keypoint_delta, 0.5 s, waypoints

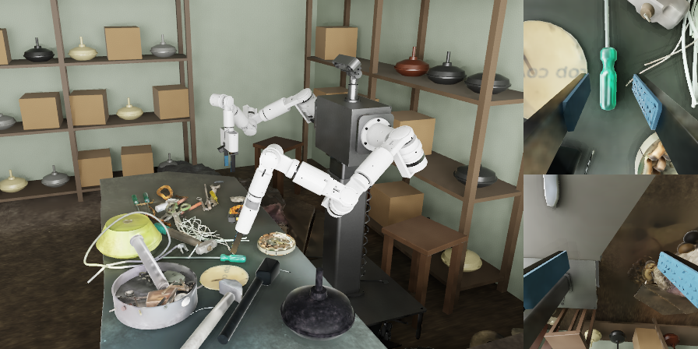R -156 773 2234, 0 100 -3, -37 3 93, 94. L -87 764 1414, -35 94 3, 10 0 99, 44. Camera 821, 0 34 94, 100 0 0

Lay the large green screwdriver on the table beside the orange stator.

R501502500500500501500500501 L492532495501500496502501505
